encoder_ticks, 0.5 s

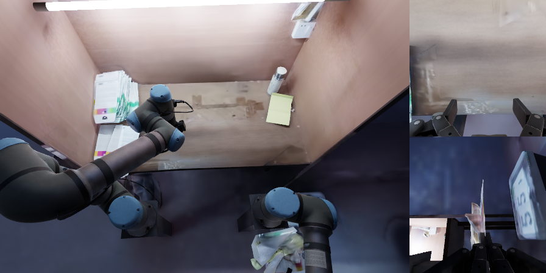R joints 254 -8 88 -79 -77 -90, -273 -433 -246, 86 -51 1, 0 0 -100, 2. L joints 47 -98 125 -116 -91 -43, 370 144 151, 0 -1 -100, 0 -100 1, 88. Camera -141 9 1068, 47 -3 -88, -6 -100 0
4943,1961,3044,1152,1175,1019,2,2588,929,3476,733,1017,1563,88

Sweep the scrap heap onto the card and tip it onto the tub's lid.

5137,2037,2961,1155,1362,1015,0,2588,929,3476,733,1017,1563,88
